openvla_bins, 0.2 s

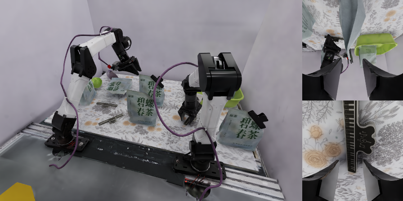R 202 109 818, 17 67 72, 80 33 -50, 42. L -82 -173 880, 43 77 47, 24 -60 77, 42. Camera 576, -1 -82 -57

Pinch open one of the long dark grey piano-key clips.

128 123 126 129 128 128 100 128 128 128 128 128 128 113
